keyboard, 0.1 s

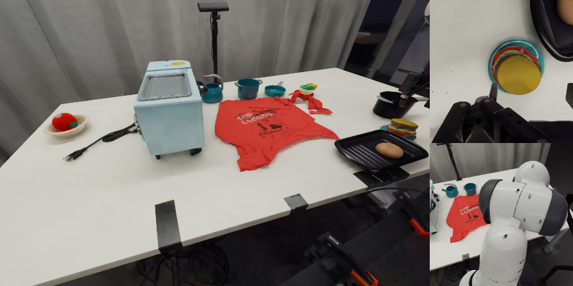R 663 290 536, -6 99 -9, -100 -6 8, 79. Camera 404, -2 62 78, 100 3 0

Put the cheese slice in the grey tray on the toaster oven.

> x1
